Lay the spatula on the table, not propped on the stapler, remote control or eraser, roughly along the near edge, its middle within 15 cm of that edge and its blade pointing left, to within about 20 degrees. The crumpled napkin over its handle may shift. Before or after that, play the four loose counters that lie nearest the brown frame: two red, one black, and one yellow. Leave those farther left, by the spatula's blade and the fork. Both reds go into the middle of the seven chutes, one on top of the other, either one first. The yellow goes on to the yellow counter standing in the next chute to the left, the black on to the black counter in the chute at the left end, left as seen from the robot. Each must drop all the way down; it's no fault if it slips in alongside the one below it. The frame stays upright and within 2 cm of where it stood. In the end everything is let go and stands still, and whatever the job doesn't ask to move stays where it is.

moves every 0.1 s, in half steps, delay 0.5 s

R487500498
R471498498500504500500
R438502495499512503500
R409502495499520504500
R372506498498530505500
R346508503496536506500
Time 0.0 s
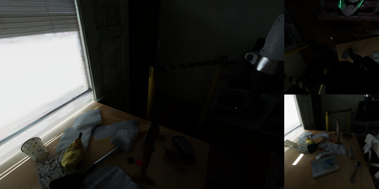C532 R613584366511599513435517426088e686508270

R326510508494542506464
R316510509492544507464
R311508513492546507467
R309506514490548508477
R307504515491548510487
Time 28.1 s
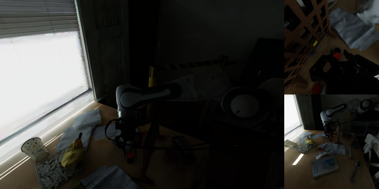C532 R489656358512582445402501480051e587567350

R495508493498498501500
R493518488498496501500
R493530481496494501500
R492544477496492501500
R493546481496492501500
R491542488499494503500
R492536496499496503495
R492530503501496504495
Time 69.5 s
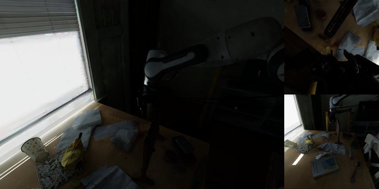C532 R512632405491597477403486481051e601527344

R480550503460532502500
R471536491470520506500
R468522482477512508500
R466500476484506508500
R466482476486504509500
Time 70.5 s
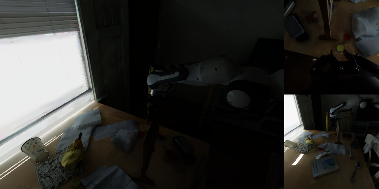C532 R520660413490586449403503525051e598557362

R486488490494500506500
R494494496
hold
hold
hold
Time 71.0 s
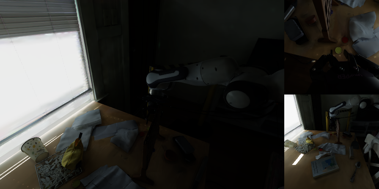C532 R518657411488584447403502525051e598558362

hold
hold
R499510498
R496518495
R495530491
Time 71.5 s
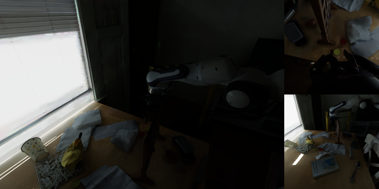C532 R516656411486582445403500525051e599558363

R492540490
R492538495
R489534500
R490526502504500501495
R489522504505500502495
R489520506505500502495
R492520507
R492522507
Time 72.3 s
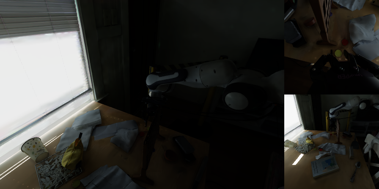C532 R516661408487581443403501525051e598561363

R492522507
R492520507505500502493
R494520506505500502493
R496522506504500501494
R498522505
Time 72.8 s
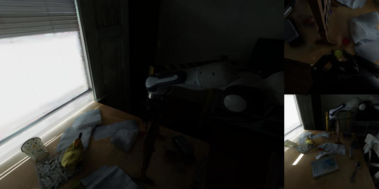C532 R516664408487581443403502525043e598563363

R498522505
R498522505
R499522504
R499522504
R499522504
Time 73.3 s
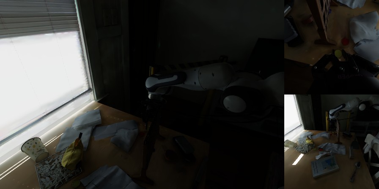C532 R515664408486581443403501525036e598564363

R499522504
R499522504
R499522504
R499522504
R501522504
R501520504
R501520504
R501520504504500499489
R501518504504500499489
R501518504504500499468
R501518504504500499469
R502498506506498500469
R500478506508494504469
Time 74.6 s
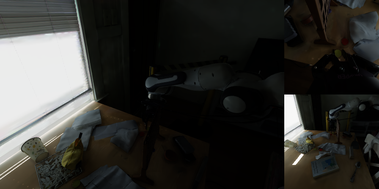C532 R515664408486581443403500525032e598564363

R496454506516484509490
R491430503522474513490
R488398490530462517490
R487378475535452519490
R488364460538444518490
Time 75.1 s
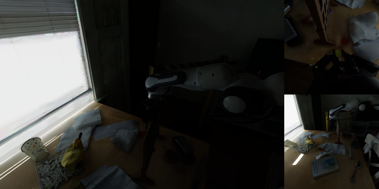C532 R515664408486581443403500525031e598563363

R491360446540442517490
R498362437542442515490
R504366430541442513490
R513370425543444512490
R518372421545444511490
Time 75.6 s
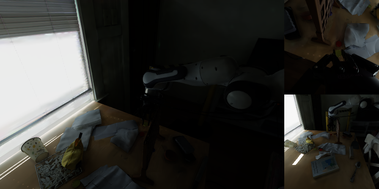C532 R508653409484586452401485506031e597555359

R527376416547446513490
R536378412548448515490
R549384406549450518490
R560390402550450520490
R573400397552452526490
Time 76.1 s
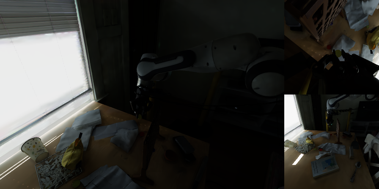C532 R499630399487594470409477467031e597533346

R583408393553452530490
R593422387553454534490
R600432383550454539490
R603450386547456541490
R603462390544458539490
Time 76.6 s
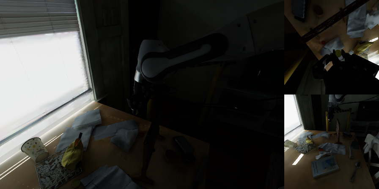C532 R495608383479598497429482432031e609511328

R596480406538464535490
R584490416531468531490
R567502438522478524490
R550510456515484518490
R537510474510490511490
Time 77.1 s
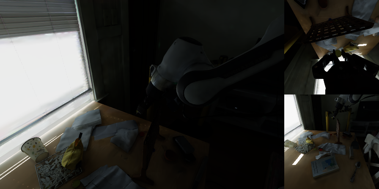C532 R503597366454587517452493412031e629497316

R529508485506496506490
R522502490
R518500491
R516498492
R514496493
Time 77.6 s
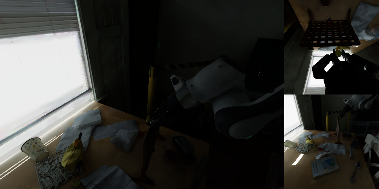C532 R510599356440577521466499406031e639494313

R514496493
R514496491
R514496491
R514496493
R513494495
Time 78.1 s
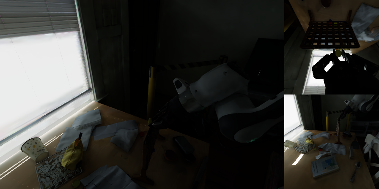C532 R511600356439576522466500406031e639494313

R510492498
R508492499
R504494499
hold
hold
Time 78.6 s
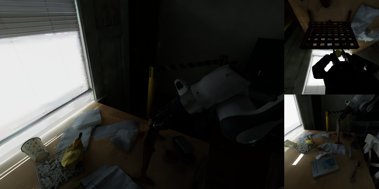C532 R512600355438576522467500406031e639494312

hold
hold
hold
R496504501
R494508502
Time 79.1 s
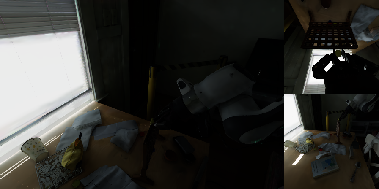C532 R513599355438575522467500406031e641494312

R494512502
R495514504
R494516502
R492518503
R492516501
R490514502
R488510502
R488506502
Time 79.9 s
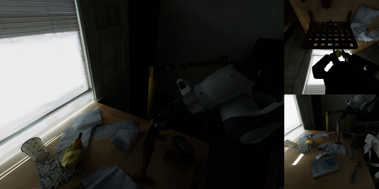C532 R514600355438575523467501406031e640494311

R485504501
R485502501
R485502501
R488502502
R490502502
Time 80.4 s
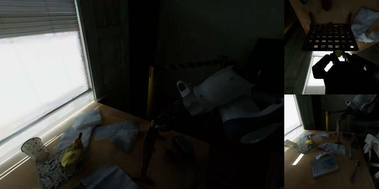C532 R515602355439576523466502406031e640494312

R494500502
hold
hold
hold
hold
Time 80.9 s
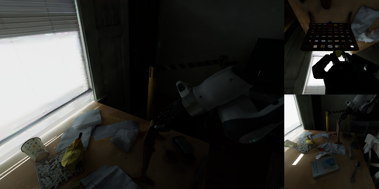C532 R513602355438575522467500406031e639494313

hold
R502498499500500500519
R502498499500500500519
R502496499500500500519
R502494499500500500512
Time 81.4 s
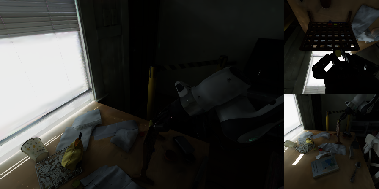C532 R512602355438575522467500406031e638494313

R506480498
R508468499499504498500
R502450506500514489500
R498440511501526478500
R481444535495542468500
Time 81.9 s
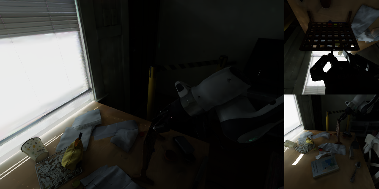C532 R512602355438575522467500406049e638494313

R464452553491556463500
R450480573482562462500
R437510585474564465500
R430546594463562469500
R426574595454560474500
